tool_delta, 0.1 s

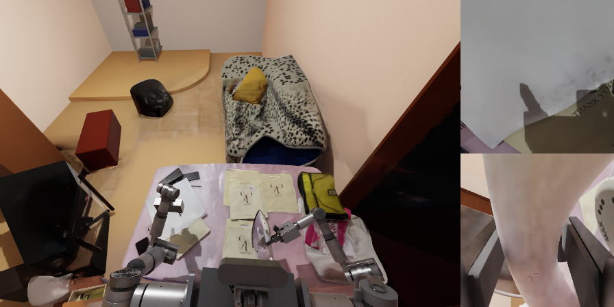R 186 1023 334, -88 32 -36, 7 82 56, 28. L -353 1134 538, -2 100 1, 100 2 -4, 80. Camera 1238, 0 74 68, 100 0 0

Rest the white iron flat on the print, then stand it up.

R491485480496503484472 L500500500500500500500
